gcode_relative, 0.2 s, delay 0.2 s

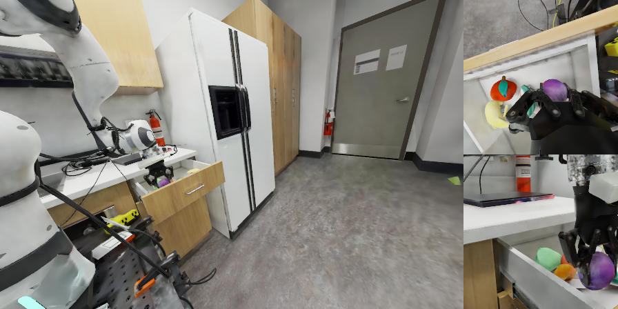R 298 -338 117, -11 -7 -99, 21 97 -9, 53. Camera -439 -182 449, 71 -63 -30, -69 -71 -13

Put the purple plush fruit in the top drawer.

G91 G1 X-1.2 Y-2.6 Z-15.0 A0.0 B0.0 C0.0 S13.9
